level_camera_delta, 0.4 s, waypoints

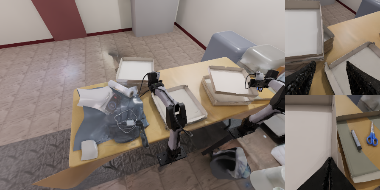R 975 787 762, 11 71 70, 99 -1 -16, 3. L 109 719 713, 20 57 80, 98 -3 -21, 63. Camera 950, 0 78 62, 100 0 0

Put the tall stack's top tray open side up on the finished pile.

R515538495497499502497 L482499537507488502501
